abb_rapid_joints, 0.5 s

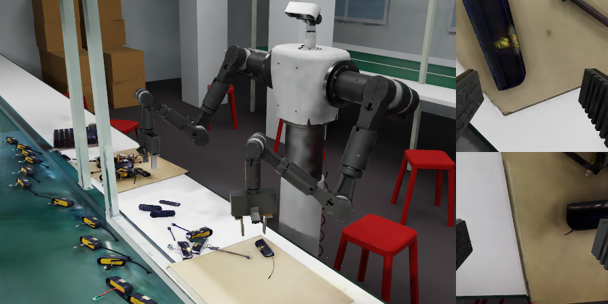R joints -69 74 101 -107 14 130 -6, 488 -442 88, 1 -1 -100, -2 -100 0, 80. L joints -111 -90 132 -109 -17 126 -113, 455 261 69, -2 1 -100, 89 -46 -2, 65. Camera 1337 1414 872, -53 -78 -34, -83 56 0
T_ROB_R: MoveAbsJ [-68.6,73.7,100.7,-106.7,14.1,129.6,-5.7], vmax, fine, tool0;
T_ROB_R: g_MoveTo 79.9;
T_ROB_L: MoveAbsJ [-110.8,-90.3,132.1,-109.5,-17.3,125.6,-113.0], vmax, fine, tool0;
T_ROB_L: g_MoveTo 65.3;

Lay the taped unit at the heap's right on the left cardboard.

T_ROB_R: MoveAbsJ [-68.6,73.5,101.0,-106.7,14.3,129.5,-5.9], vmax, fine, tool0;
T_ROB_L: MoveAbsJ [-124.1,-99.8,143.8,-82.2,-21.9,117.2,-87.1], vmax, fine, tool0;
